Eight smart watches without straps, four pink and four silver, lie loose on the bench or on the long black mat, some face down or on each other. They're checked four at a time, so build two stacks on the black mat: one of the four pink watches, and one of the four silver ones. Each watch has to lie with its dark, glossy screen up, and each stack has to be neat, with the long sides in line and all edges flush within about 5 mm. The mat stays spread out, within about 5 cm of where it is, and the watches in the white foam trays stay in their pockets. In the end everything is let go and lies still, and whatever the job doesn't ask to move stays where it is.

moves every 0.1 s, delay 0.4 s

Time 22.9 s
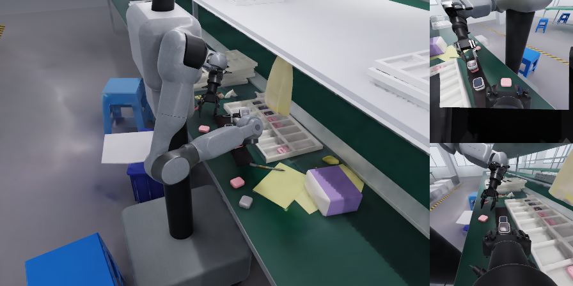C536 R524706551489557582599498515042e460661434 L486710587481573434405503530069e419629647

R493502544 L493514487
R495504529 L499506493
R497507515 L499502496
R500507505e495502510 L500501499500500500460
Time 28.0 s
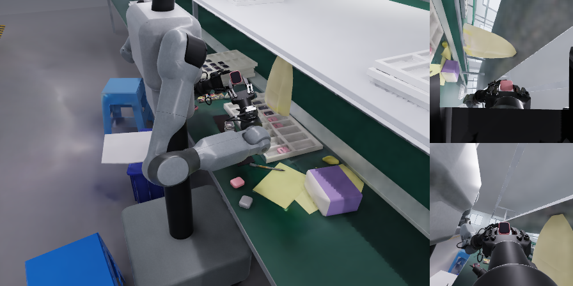C536 R523637544481466592596476511046e460653423 L518636547568454444471412537050e398641628

hold
hold
L500500499500500500517
L500500499500500500517
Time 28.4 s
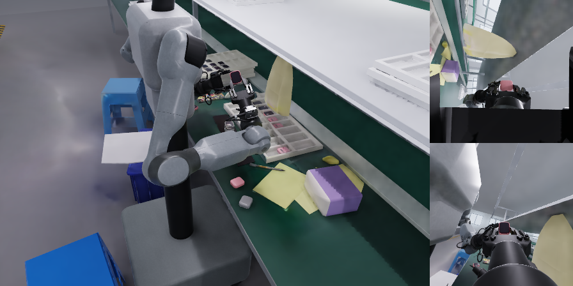C536 R523637544481466592596476511042e461653422 L519636547568454444471412537050e398641628

L500500500500500500514
hold
hold
hold
hold
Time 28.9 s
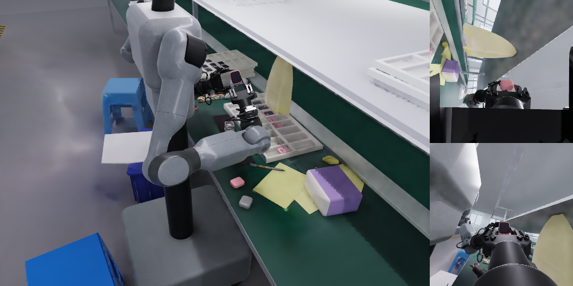C536 R523637544481466592596476511042e461653422 L518636547568454443471412537064e398641628

L500500501
L499501502
L486513510502500501500
L473527518505500502500
R500510500496499500490 L472547517518498506500
R500520500492497500490 L476556512528497509500
R500542499482495499490e522489481 L479558516532494512500
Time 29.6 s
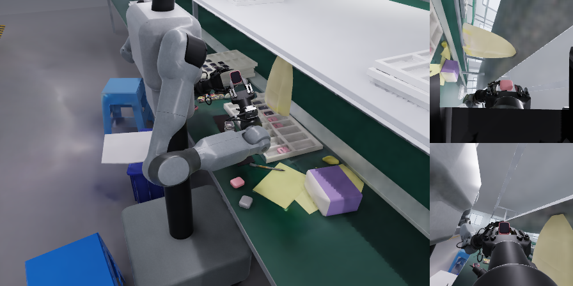C536 R523637544481466592596476511042e461653422 L517636547568453443470412537065e398639630

R500559497475493498490e530485478 L482559522533491513500e490449520
R503567491472493498490 L481556529531489514500e495450518
R506568489471494497490 L481552536530487515500
R509567485471496497490 L478548539529488516500
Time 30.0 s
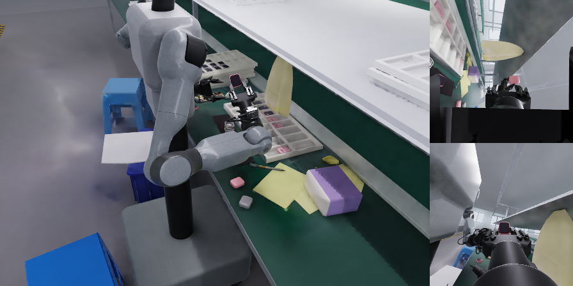C536 R523644544479475594596477515042e464652420 L507655553574479436479403508065e393623638

R511565482471498497490 L477543541527487515500
R514564477471500496490 L474539544525487515500
R516561475472501495490e513500500 L470537545524487516500
R517555475474502495490e507505505 L468532547524487516500
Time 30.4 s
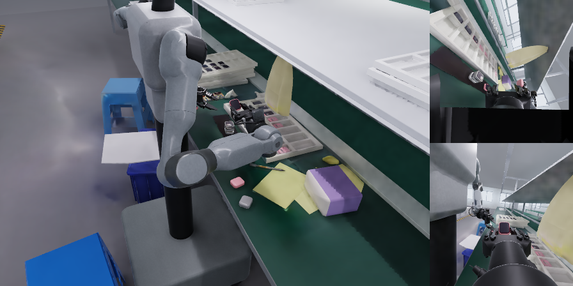C536 R524671541471515594594485532042e475646412 L500679566584525452504409459065e393603647

R518546479478504495490 L466528547523486516500e493498497
R512529486486503497490 L463523548524486516500e486503492
R506515492492501498490e499508507 L462519551524486516500
R504507496496500499490e494510509 L461514549523486516500
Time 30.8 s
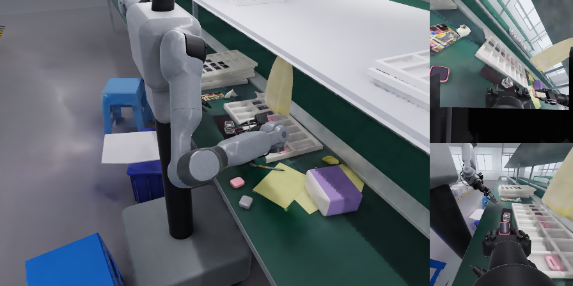C536 R530699530473555579593494535042e482643410 L490696586581557486534436431065e397594651

R501499504 L460510547523487515500e469516477
R502498503 L469506534517490511500e470514477
L477503526511493508500
L490501514506497504500
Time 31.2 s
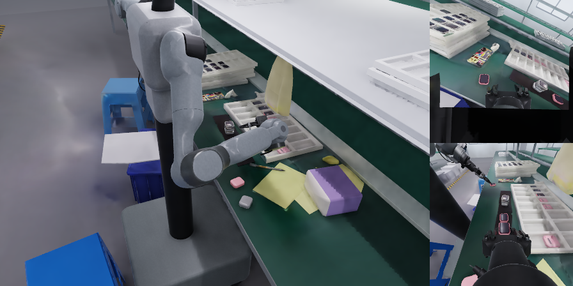C536 R534710524478570567594497533042e484644411 L475707607563573526560475424065e393596648

Re495504503 L498501504e493502494
Re496504503 Le495501496
hold
hold
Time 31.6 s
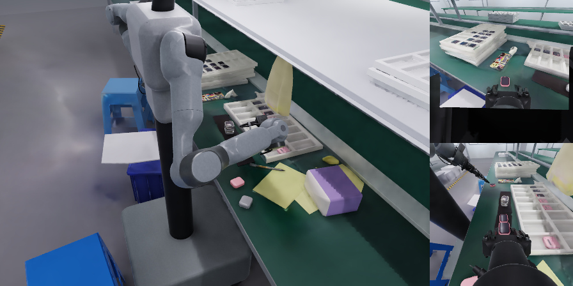C536 R534710525478570568594497533042e483646412 L464710619547573549571501430065e384601642

hold
hold
hold
R498502506 L503504503
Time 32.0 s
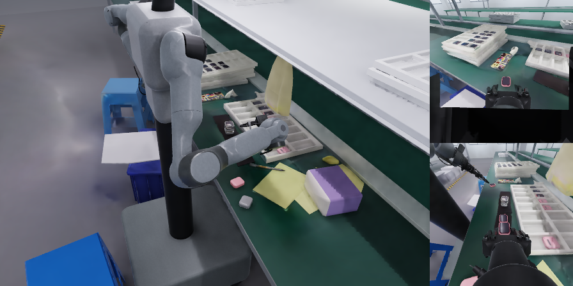C536 R534709525478570568594497533042e482647413 L464710620547573550572502430065e383602640

R495503512 L506508506
R489504527 L512515513
R485504538 L517521518
R484503540e489527533 L515518518501500499500
R487504535e485528535 L510513514
R492504526 L504507506
R495506512 L501502502e496501496
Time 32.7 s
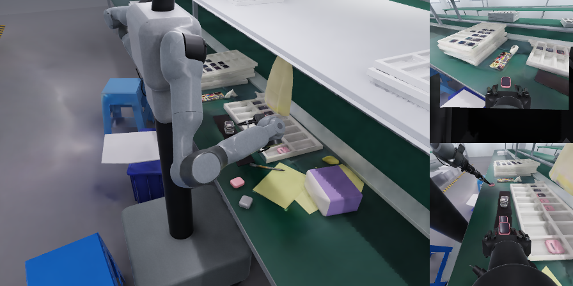C536 R532712531479571567595498532042e482650417 L467715623547573550571502430065e382604639

R499506503 L500501500499500500460
R499503501e489508512 L500500500499500500460
Re489507511 L500500500500500500471
R499499503 L500500500500500500484
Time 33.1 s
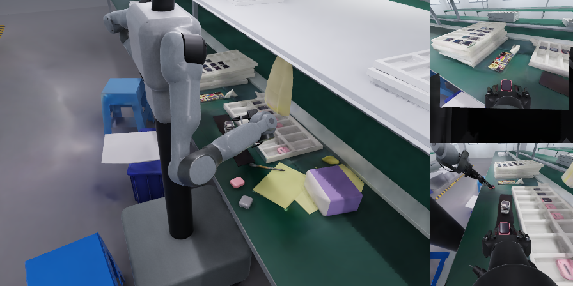C536 R528714542478570568594497533042e479658427 L471719627547572550571502430065e382608637

L501488498500502500484
R498501499 L502475497500503500484
R499501499500499500517 L514474483500514500490
R499501500500500500517e494503506 L524481468499525500490e519476520
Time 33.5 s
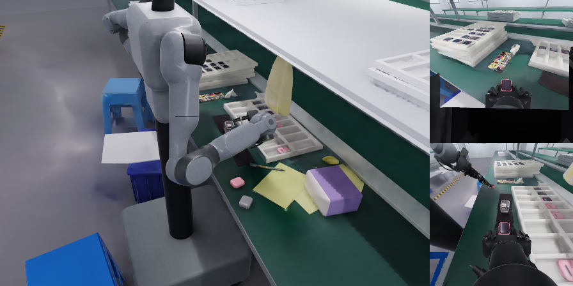C536 R528715543478570568594497533042e477660430 L471719627548572550571502430042e382607638

R501498498500500500514e494503505 L531485456499535500490e527475522
R501494498501500500505 L536484449500541500490
R505482480 L538485447500544500490
R507472463500498500500 L539486447500544499490
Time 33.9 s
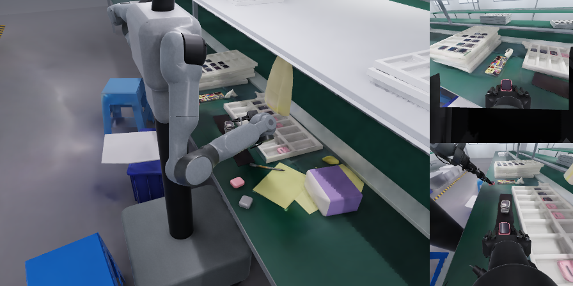C536 R528715543478570568594497533048e476660430 L474711623554572543560502420042e388599644

R509482444499496498500 L540488450501543499490
R506495434498495498500e504460450 L540490451500543499490
R501506427497495500512e504452447 L543492454500542498490
R500511421496494500512 L545494456501541498490
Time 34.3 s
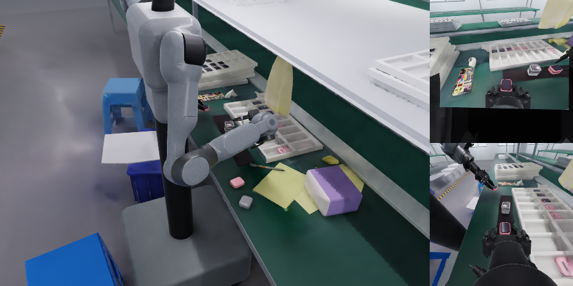C536 R528710538477569569594498534057e475658427 L486706600568573502502501400042e399591652

R500512422497494500508 L545495453500542498490e525595477
R500511424498494500500e502454466 L547496452500543498490e559591483
R500510427497495501500e507452468 L538498462500534499490e564567489
R498510424496494501500 L530498474500524499490e556541492
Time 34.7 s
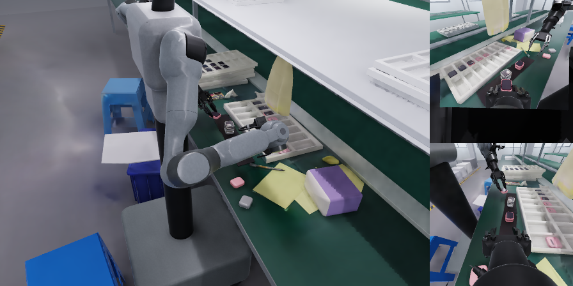C536 R530706514473569567591496541064e476644411 L499703579555573460440501420042e397604648

R498507444497496500500 L514501489500511499490
R500506461497498500500e509470486 L505501497
R499502481e511476489
R498503488498498501500
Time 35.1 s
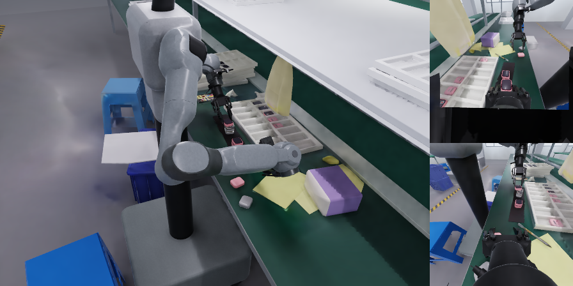C536 R530709486467569565587496549069e476629399 L513702563528572437408502462042e412634641

R498501497
R499502498
hold
hold
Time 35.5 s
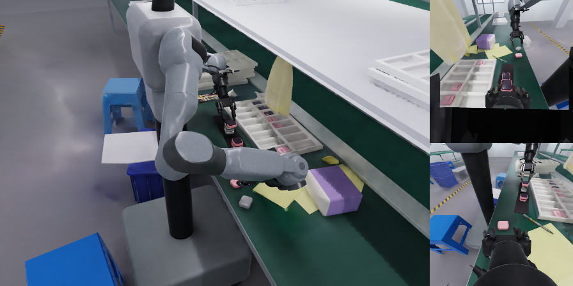C536 R530711473465570562586496552069e478620395 L515702561525572435406503467042e418638640

hold
R498505502 L503502494
R496509506 L505503488
R491516515e511491497 L510505474
R488522521e514492497 L515508465
R485519513498499501500 L514509462
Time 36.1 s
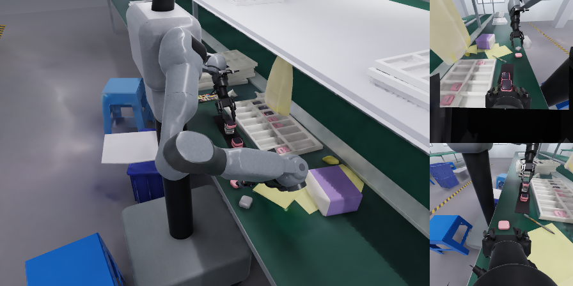C536 R529711473465570562585497552069e478620395 L515703561525572435406502467042e418639639

R491513511 L513509468
R496506508e506498499 L508510482
R498501505e507493498 L504509492
R499499500500500500460 L502507499
